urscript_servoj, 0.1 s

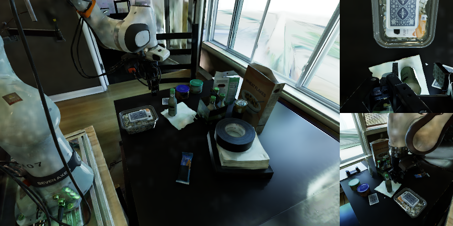R joints 28 1 -2 -145 -1 148 39, 418 209 196, 3 0 -100, 18 98 1, 55. Camera 152 -407 626, 38 66 -65, 86 -51 -1
servoj([0.4964, 0.0228, -0.0307, -2.5350, -0.0247, 2.5804, 0.6859])
rq_move(96)

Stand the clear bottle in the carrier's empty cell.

servoj([0.4681, 0.1108, -0.0504, -2.3908, 0.0056, 2.4943, 0.6212])
rq_move(94)
